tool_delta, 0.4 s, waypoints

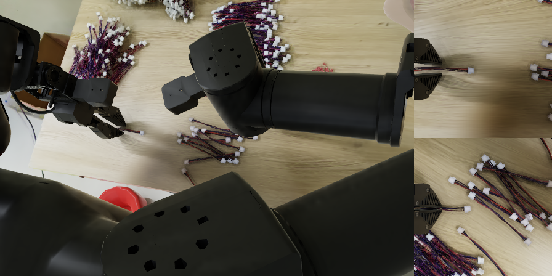R -169 729 310, 0 100 0, -27 0 96, 3. L -508 724 317, 0 100 0, -23 0 -97, 14. Camera 742, -35 88 32, 93 37 0

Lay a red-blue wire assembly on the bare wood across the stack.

R500500490500500500497 L500500490500500500502
